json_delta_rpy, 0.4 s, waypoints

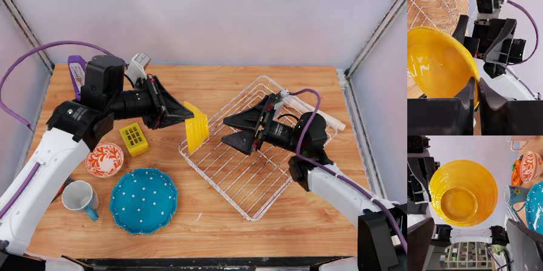R 339 -61 265, 40 92 -1, 2 -2 -100, 90. L 338 39 336, 40 -81 -42, 3 -45 89, 4. Camera -14 13 891, 47 -2 -88, 0 -100 2

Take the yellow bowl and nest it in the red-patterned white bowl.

{"right": {"position": {"x": -17.4, "y": -13.7, "z": -6.1}, "rotation": {"roll": -7.4, "pitch": -19.0, "yaw": 1.7}, "grip": 1.00}, "left": {"position": {"x": 5.9, "y": 60.2, "z": -47.2}, "rotation": {"roll": 23.3, "pitch": 1.5, "yaw": 1.9}, "grip": 0.00}}
